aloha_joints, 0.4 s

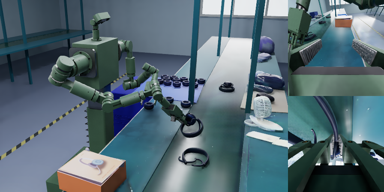R joints 146 -118 85 50 17 -74 -50, 610 -11 74, 33 63 -70, -93 34 -12, 12. L joints -92 -88 130 -125 -43 69 38, 361 -3 162, 13 -92 -38, -99 -11 -7, 83. Camera 946 -1676 866, -32 88 -34, 94 34 0
[-1.610, -1.531, 2.267, -2.190, -0.752, 1.203, 0.667, 0.97, 2.546, -2.055, 1.487, 0.874, 0.301, -1.285, -0.869, 0.14]

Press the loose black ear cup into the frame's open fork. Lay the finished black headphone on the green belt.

[-1.610, -1.531, 2.267, -2.190, -0.752, 1.203, 0.667, 1.00, 2.698, -2.088, 1.497, 0.510, 0.296, -1.034, -0.842, 0.00]
